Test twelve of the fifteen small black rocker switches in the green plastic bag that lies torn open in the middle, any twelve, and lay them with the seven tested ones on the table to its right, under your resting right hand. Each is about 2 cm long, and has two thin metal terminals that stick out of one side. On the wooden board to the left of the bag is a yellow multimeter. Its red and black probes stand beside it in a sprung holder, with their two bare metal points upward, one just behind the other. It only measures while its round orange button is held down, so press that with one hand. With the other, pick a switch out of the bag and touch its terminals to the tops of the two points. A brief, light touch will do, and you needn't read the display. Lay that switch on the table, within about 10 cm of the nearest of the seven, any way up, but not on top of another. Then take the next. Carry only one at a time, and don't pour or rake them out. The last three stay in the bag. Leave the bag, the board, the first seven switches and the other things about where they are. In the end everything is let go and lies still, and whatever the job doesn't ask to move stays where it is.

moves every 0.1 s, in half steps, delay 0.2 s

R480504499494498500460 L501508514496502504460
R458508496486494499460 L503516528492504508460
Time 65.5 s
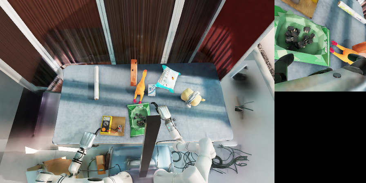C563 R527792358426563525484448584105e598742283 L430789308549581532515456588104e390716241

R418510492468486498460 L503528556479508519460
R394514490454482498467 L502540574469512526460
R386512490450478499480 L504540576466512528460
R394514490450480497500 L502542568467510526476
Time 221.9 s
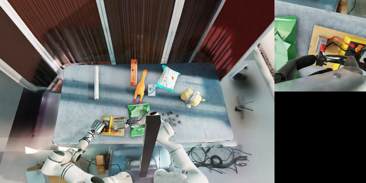C563 R465796328492600505402494479015e534707299 L431816327527596499532492594000e397716265

R506506500
R504504500
R504502500
R504502500
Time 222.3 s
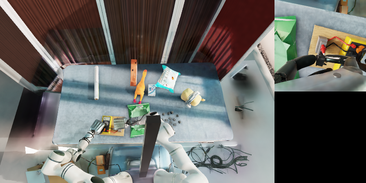C563 R465797328492600505402494479015e534708299 L431816327527596499532492594000e397716265

R504502502
hold
hold
hold
hold
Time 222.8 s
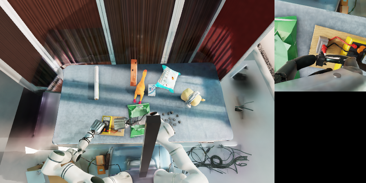C563 R466798328493600505402494479015e534708299 L431816327527596499532492594000e397716265

R498500502
hold
R498500502494500500490
R500500500486500499490
R500500502508500500490
R500504500528500499490
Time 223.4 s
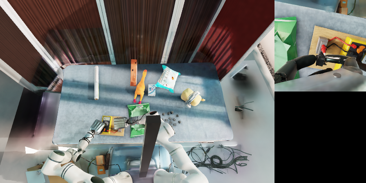C563 R466797329493600501402493480015e534709299 L431816327527596499532492594000e397716265

R506480494514508499490 L500478500
R516456499502512502490 L500456498
R564472503500528502490 L495438486
R604500500498542502490 L489432475
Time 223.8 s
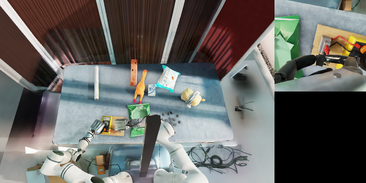C563 R468797328494599512402497481015e534704299 L431814326527596498533493594000e396713264

R628520495492556502490 L484438463
R628520499492562506490 L482446455
R630522499492568506490 L488462465
R632522501494570504490 L491472478
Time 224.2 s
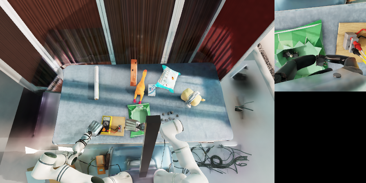C563 R490797327498599513401496511015e543697302 L430802320527596498532493594000e394702260

R630522499494572504490 L497484490
R632526497494574504490 L498492498
R632526495494574504490 L500494502
R632526495494572502490 L500494504
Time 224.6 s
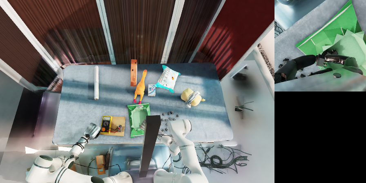C563 R517802327502600509418496557015e556705306 L428798315527596498532493594000e393697257

R632526495496568502490 L500496504
R634528495496566502490 L500496504
R628526495496560502490
R622524496498554502490
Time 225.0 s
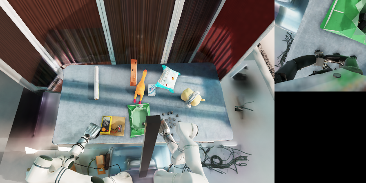C563 R545808326504600504455498589015e568718305 L428798316527596499532492594000e393697257

R604526502500544500490
R590528501498536500490
R552540501498524502490e533526482
R526550501500514500490e517538481
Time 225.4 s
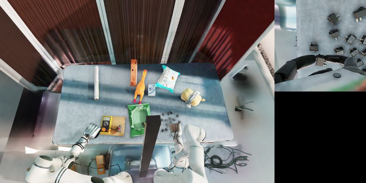C563 R567814324504600500488500599015e579725302 L428797316527596499533492594000e393697257

R502544498500506502490
R498530498
R500514502
R500506502
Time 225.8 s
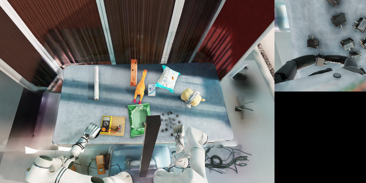C563 R573822324504600499497501600015e583730299 L428797316527596499533492594000e393697257

hold
hold
hold
R498502500500500500521 L500500500500500500540
